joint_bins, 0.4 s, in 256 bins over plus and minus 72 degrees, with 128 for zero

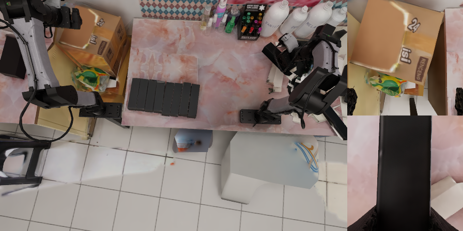R joints -26 82 57 -55 -22 -65, 273 -459 119, 31 27 -91, 65 -76 0, 38. L joints 12 76 99 -84 5 11, 273 444 329, 50 2 -87, -1 -100 -2, 94. Camera -204 20 987, 19 1 -98, 5 -100 0

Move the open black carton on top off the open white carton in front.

146 115 118 139 138 171 99 128 128 128 128 128 128 255
